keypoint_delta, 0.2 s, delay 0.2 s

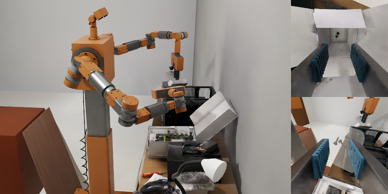R 95 574 1664, -19 28 94, 97 -7 22, 29. L 219 649 2191, 0 100 1, -19 -1 98, 34. Camera 862, 0 34 94, 100 0 0

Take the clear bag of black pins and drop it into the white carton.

R506498503506496503497495501 L500500500501500496499500504
